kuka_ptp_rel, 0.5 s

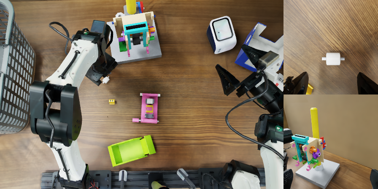R joints -18 54 31 23 -55 0, 317 -210 312, 81 59 -1, 59 -81 0, 94. L joints -11 117 87 -60 -2 -63, 377 182 64, 1 2 -100, 77 -64 0, 58. Camera 44 41 903, 29 0 -96, -2 -100 0

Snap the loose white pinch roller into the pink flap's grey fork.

R: GRIP(94.7)
L: PTP_REL {A1 0.00, A2 0.29, A3 0.34, A4 -0.37, A5 -0.25, A6 0.26}
L: GRIP(57.9)
